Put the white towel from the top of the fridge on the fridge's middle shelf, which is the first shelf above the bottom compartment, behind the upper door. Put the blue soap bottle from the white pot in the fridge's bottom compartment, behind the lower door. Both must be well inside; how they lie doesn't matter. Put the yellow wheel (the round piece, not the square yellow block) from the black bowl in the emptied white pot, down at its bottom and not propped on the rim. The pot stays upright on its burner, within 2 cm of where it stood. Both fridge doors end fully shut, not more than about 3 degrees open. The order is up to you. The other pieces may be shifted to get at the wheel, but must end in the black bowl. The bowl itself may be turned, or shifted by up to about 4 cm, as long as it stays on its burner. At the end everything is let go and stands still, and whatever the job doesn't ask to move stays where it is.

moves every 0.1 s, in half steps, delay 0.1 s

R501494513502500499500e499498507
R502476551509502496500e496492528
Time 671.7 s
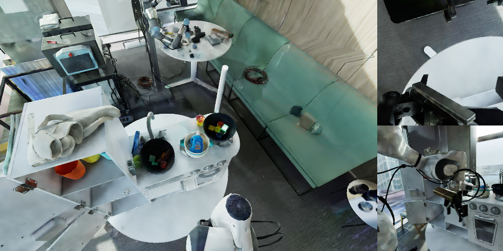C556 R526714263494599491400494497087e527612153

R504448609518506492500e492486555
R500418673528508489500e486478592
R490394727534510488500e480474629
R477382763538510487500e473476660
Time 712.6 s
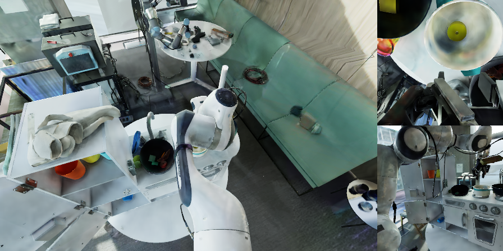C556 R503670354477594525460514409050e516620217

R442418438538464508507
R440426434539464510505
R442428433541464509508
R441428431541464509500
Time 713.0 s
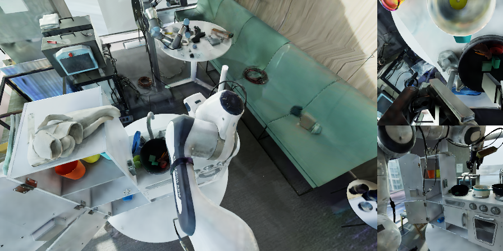C556 R494654347467588535476528407059e517614205

R440428434542464508507
R437428437544466506500
R435430442545468505507
R430432447545468505500
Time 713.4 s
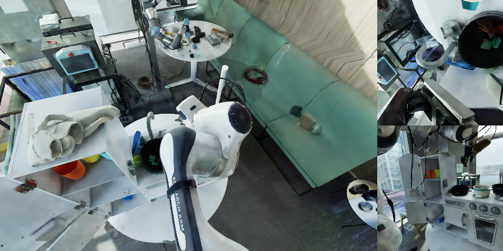C556 R485641340455578545491546412067e520610193

R428434452547470504508
R426436457547472504500
R424438462549476504506
R421438466549478504500
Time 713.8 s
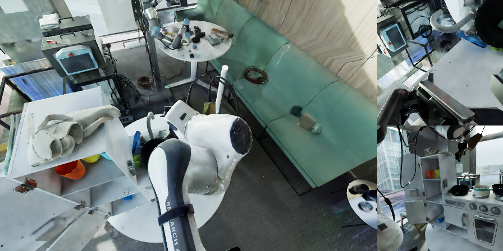C556 R474628334445565553503565424076e521609184

R418440469551480503506
R419440471551480503500
R419440473551480503506
R422442474551480503500
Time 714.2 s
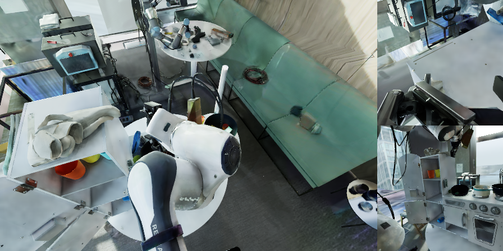C556 R460616331436548559509582443083e522609179

R433450478545484503505
R445460482538488502500
R469480487526494500500
R488496492514500498500
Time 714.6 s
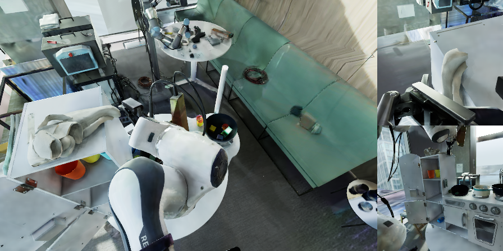C556 R449607328428534561511592462087e522609178

R502504495508502499500
R507508495506504498500
R507508495
R507510495
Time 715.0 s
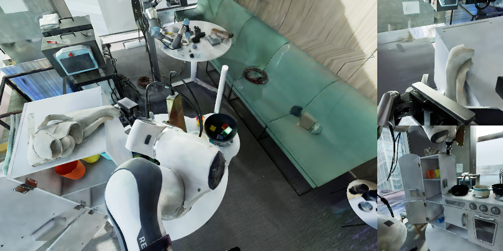C556 R447606328428531562512593466087e523609178

R504510494
R501508493
R500504494
R500502496
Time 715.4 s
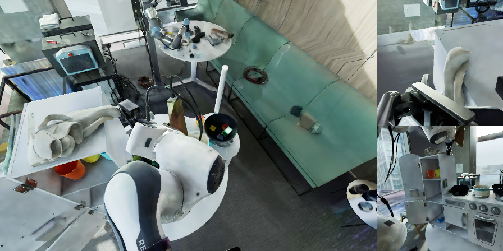C556 R448607327429531563512594467087e523609177

hold
hold
hold
hold
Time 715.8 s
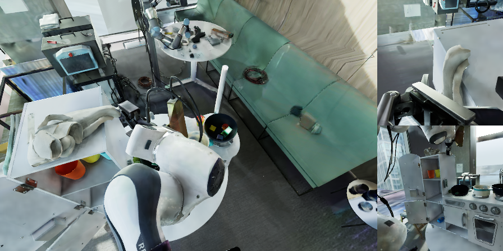C556 R448607327429531563512594467087e523609177

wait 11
R479508522
R457518542
R457516544
R445518555
R438516565
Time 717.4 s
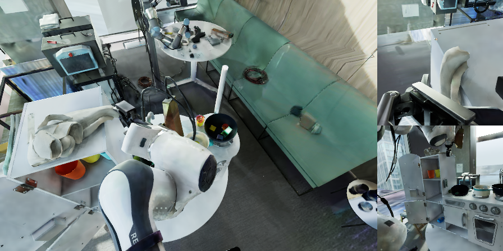C556 R444611330429532563512593467087e521609180

R445508555
R448504552
R453502548
R456500544
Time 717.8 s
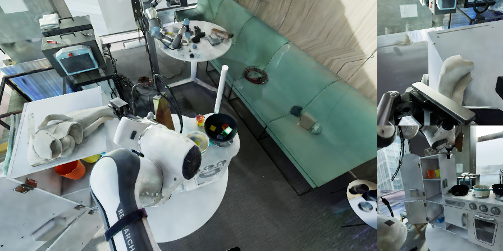C556 R437615337429532563513593466087e516609188

R455500543
R465496532
R475492523
R484486513502498504460
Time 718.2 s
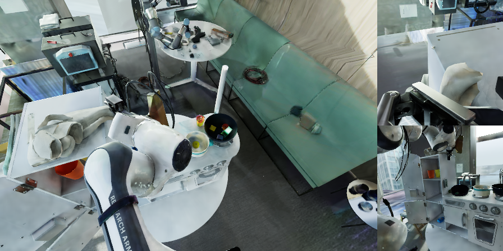C556 R432617341429532563513593466087e513610193

R490484508502498504460
R493484503501498502460
R493488503503498501460
R493492503501498502460
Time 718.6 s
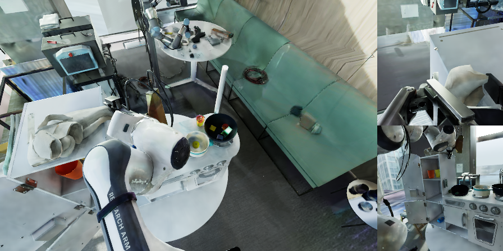C556 R432616342429532563512594467058e512611194

R494496502500498500460
R496500502500500500460
R500500500500500500460
R501500497500500500460
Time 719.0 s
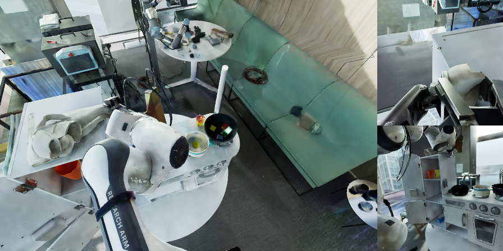C556 R431615343429531563512594467042e512611195

R502500499500500500460
hold
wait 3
R508480492
R517462489
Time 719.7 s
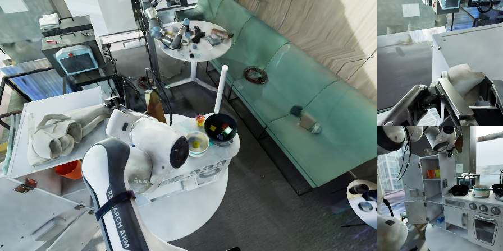C556 R431615343429531563512594467042e512611195

R524444484
R529434477
R531436476
R531442476
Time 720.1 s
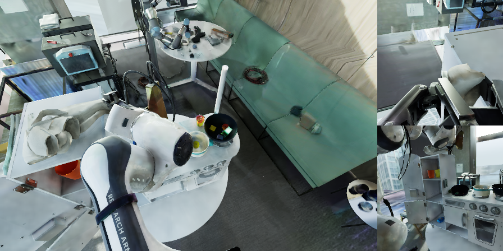C556 R433607342428529563511595469042e513611194

R523466482493500499490
R517486489493502499490
R510500494493502499490
R507506495495502498490
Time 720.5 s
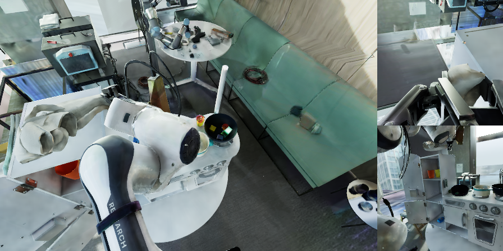C556 R435600340428529563511595469042e514610192

R507506495495502498490
R507506495495502498490
R507506495
R505504496
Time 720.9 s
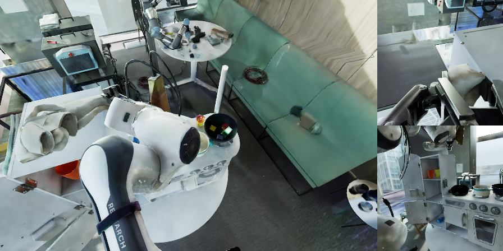C556 R436601340428530563511594468042e514610192

R502502495
R500500494
R500500496
R500502496
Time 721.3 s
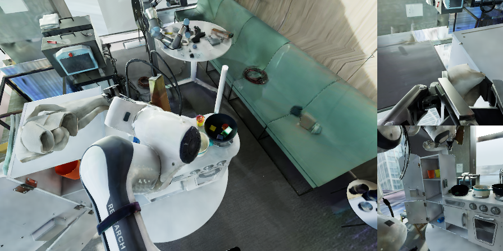C556 R436601340429531563511594467042e514610192

R501502497
R501504497
R501504497
hold
hold
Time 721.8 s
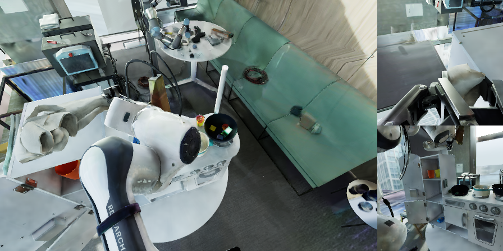C556 R436601339429531563511594467042e514610192

hold
hold
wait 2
R508502473494500507490
R516504444488502514490
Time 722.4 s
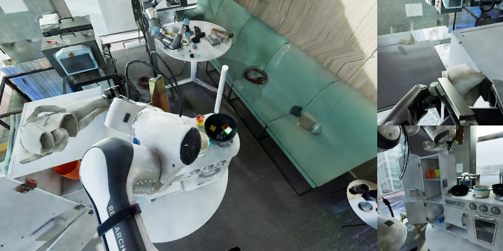C556 R436601339429531563511594467042e515610190

R518502434487502516490
R521502415484502520490
R524502406483502522490
R528506400480502525490
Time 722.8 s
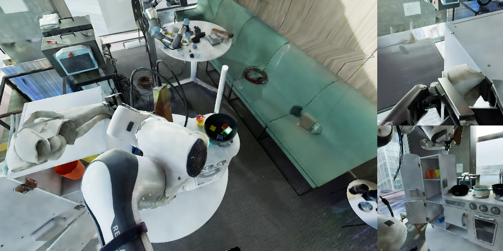C556 R439602331427531561506592461042e519609184

R524506421485502521490
R525508418485504521490
R524510417484504524490
R525510409480504525490
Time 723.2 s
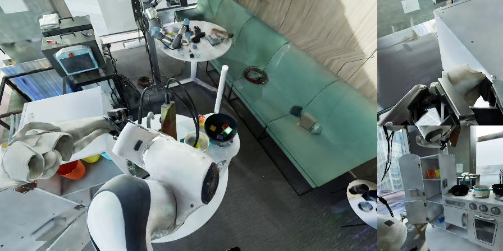C556 R442602318425529559498589454042e525609173

R523506430485504521490
R526510427486508519490
R527516424486510519490
R528524417484512520490
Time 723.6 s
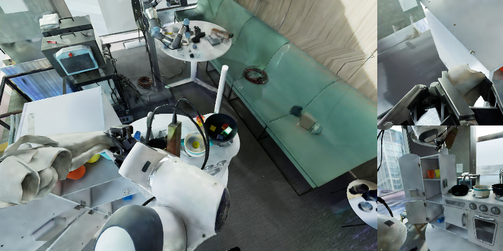C556 R444604306423528557491584447042e530610162

R525518435487510516490
R528528437488514512490
R529538440488518507490
R532550435487522505490
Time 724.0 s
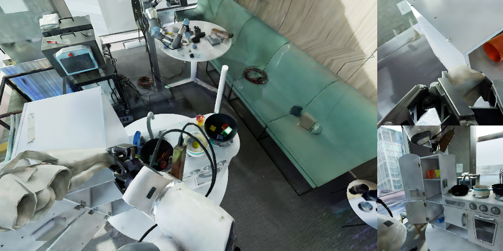C556 R447608295424528558484580441042e534614151

R527540450491518504490e514530436
R528550454493520499490e507532434
R530558457492524492490
R530570457493528488490
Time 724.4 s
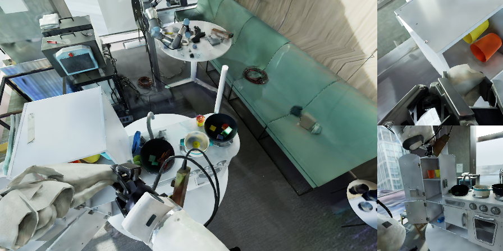C556 R449615286428531562480576439042e535618141

R526554468496524491490
R526556470498524490490
R528560469497526488490
R530568468496528484490
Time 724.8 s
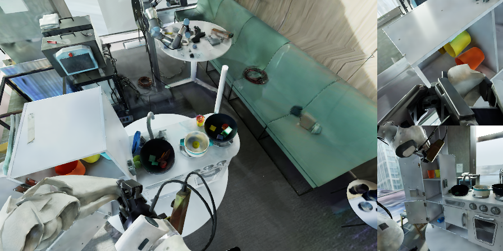C556 R451626280437539568479576438042e531623131

R526550474497524488490
R525550472499524487490
R525552470499524487490e460550441
R524562464496526486490
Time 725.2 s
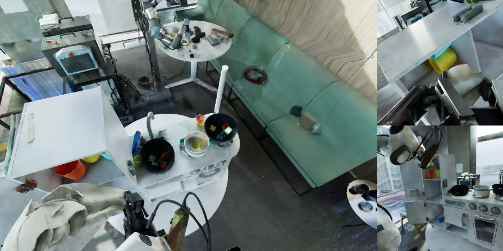C556 R453638276449546573480576438042e524629122

R520544470498522490490
R517546469496524491490
R516552465494524490490
R513562462493528488490
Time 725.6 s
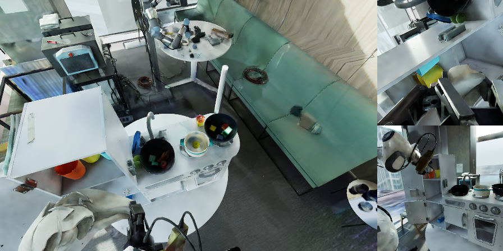C556 R455649271461552576479576438042e518636115

R509540470494522492490
R507540471494522492490
R504546468491524493490
R499552466489526494490
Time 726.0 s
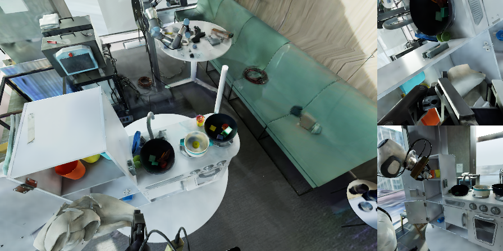C556 R457660267475558577477574437042e511645109

R494560464486530493490
R489562463485532495490
R485552469488528496490
R480552472484530498490
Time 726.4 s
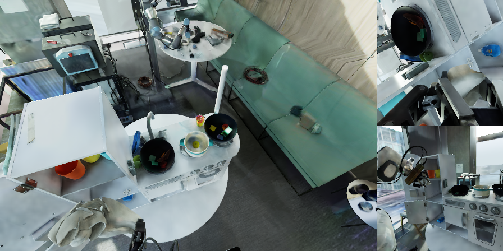C556 R457673262489567574471569434042e504653105

R473554472481530501490
R469540478484526502490e468504507
R459540478482526503490e467492514
R451546477479526502490
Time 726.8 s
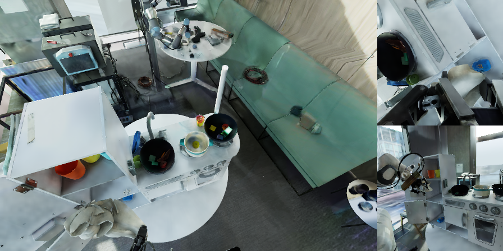C556 R457685258503574567461563433042e498658104

R450538479482522503490
R443546482480522504490
R439554484478526505490
R438546487479522507490
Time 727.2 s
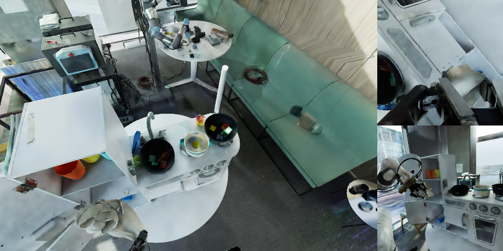C556 R456695254514579559452558434042e493659105

R429550501483522507490
R420552516489524509490
R416548522491522510490
R408542540498520510490e428466562
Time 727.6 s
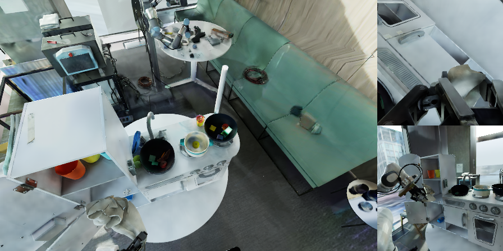C556 R454705255524582552443555439042e485657110

R404534555505518511490e425474564
R407520552507512512490
R405512563514508512490
R402506573520506511490
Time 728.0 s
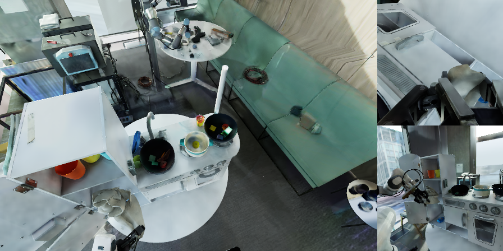C556 R449712262532580550436557449042e474657117

R408502564518502512490
R408500571520502511490
R407498578524504512490
R411492567524502512490
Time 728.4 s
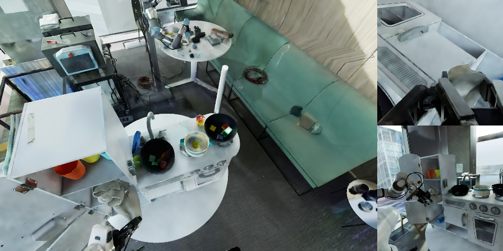C556 R443716271535576555433561458042e465660123

R410494574525502509490e445538544
R407494579529502507490e442550548
R412492569526502506490
R410490576528502506490
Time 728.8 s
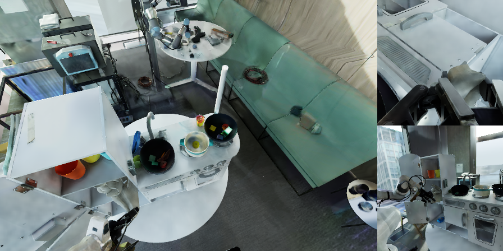C556 R438719281538570560431565468042e457665130

R411488582529502503490
R413484573525498503490
R416484578525496498490
R417482586526494494490
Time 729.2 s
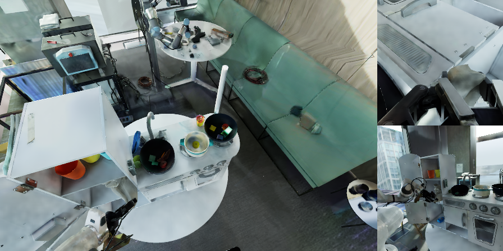C556 R434721292542563565431569478042e449673137

R423480575524492495490e468532554
R426478578522490491490e471524560
R431476574518488491490
R434474571516488491490
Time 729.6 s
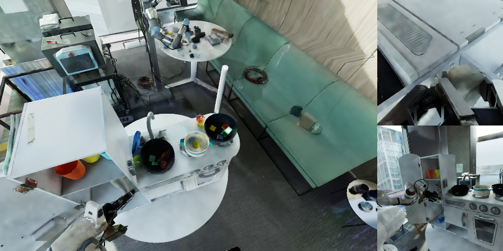C556 R430722302547554570436575485042e444680145

R438472558514488496490
R443474550506486493490e488488544
R448474541501484491490e491476541
R450476536496484491490
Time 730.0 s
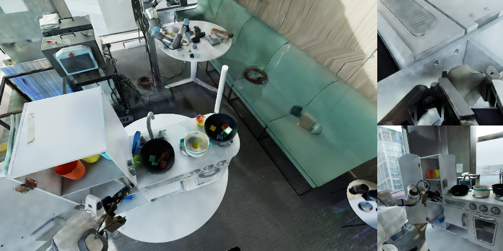C556 R429723310549548573442581486041e441683152

R451476529495486493490
R456478525486484493490
R461480521478482489490e500432537
R464480517474482489490e503422538
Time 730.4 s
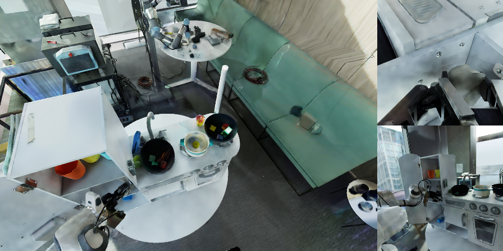C556 R428723314551545574450585483041e440683156

R467482514470482491490
R470484512468484491490
R471484508475488497490
R471482503481492501490
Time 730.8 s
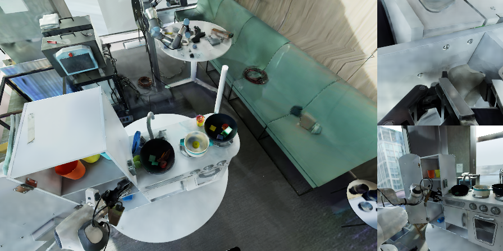C556 R428724316551547572460587471041e440678160

R470480501487494505522
R470480501492494506522
R470480500492494506522
R473484498492496508514
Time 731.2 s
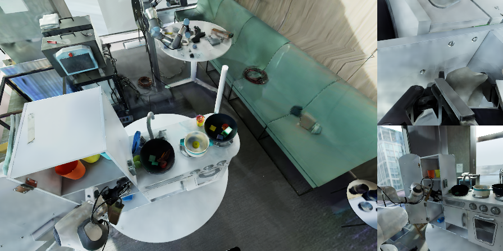C556 R428723317551549571462587468054e440675161

R475492497492496508500
R475494497492496508500
R475494497492496508500
R475494497492496508500
R475494497492496508500
R475494497492496508500
R475494497492496508500
R475494497492496508500
R475494497492496508500
R475494497492496508500
R475494497492496508500
R475494497492496508500
R475494497492496508500
R475494497492496508500
R475494497492496508500
R475494497492496508500
R465494495490484506500
R456492494489474505500
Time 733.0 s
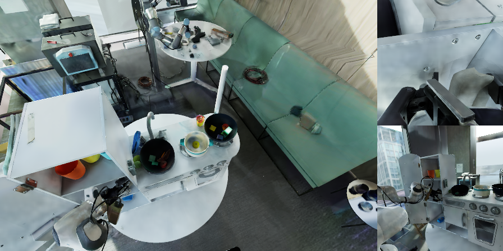C556 R428722317551549571462587468063e440675161

R444492491486458502500
R432490487486448502500
R423490480484442502500
R413488473483438505500
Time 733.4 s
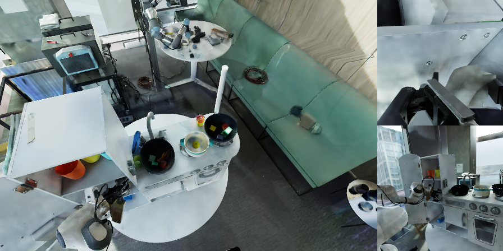C556 R427722319543549576472587460063e441672161

R407486469483436505500
R403484464481436506500
R414470438479450511500
R425458414475464519500
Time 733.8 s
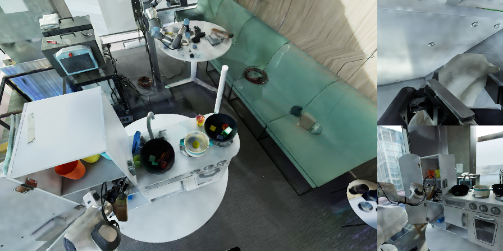C556 R421722318525551582488586451063e444663160

R434450408476474521500
R445438399477484523500
R459432400477490523500
R470430396475496523500
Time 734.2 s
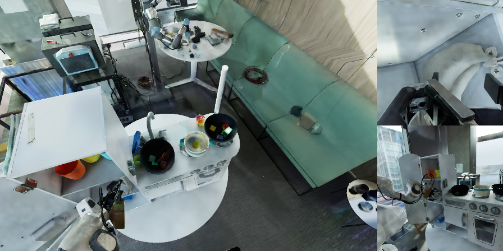C556 R417719307516559579487581442063e451651155

R470442417478496520500
R473434403474500521500
R474424390471502525500
R466396380468504533500
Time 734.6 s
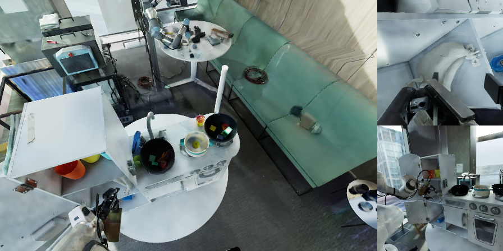C556 R418712295515567573481574436063e460642147

R455380376466504538500e630402464
R444368396466502542486e625404489
R438362418465500545486
R429354449467498546480
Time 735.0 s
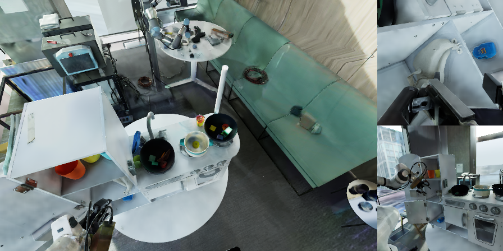C556 R416695280510576564469563429055e474633140

R421346470471496545490
R413340482471494545481
R426380488478494535490
R423376486478494535491
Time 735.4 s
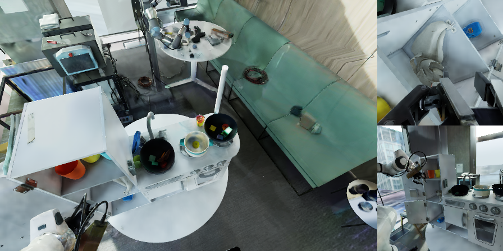C556 R410676276498583555459550424034e483625143

R422368485479494537491
R417344482476494540491
R432370487481494534484e540458566
R433364489480492536490e541458574
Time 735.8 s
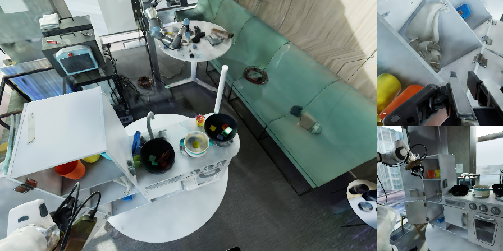C556 R403661275488586549453538421019e486621149

R431358490479492537493
R426338483480492541490
R439366484483492533490
R442358485484492535490
